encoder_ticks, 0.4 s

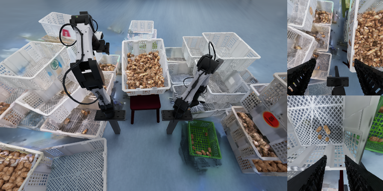R joints -45 118 38 -8 -1 41, 175 -407 189, 2 -1 -100, -100 -6 -1, 45. L joints 13 78 100 -85 7 10, 276 275 619, 47 -2 -88, 1 -100 2, 94. Camera -404 7 1039, 62 -1 -78, 0 -100 1
1535,3389,2478,1952,2040,2513,45,2194,2932,3185,1081,2129,2161,94

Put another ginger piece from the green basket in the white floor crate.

1406,3253,2383,1861,2033,2378,45,2194,2932,3185,1081,2129,2161,94
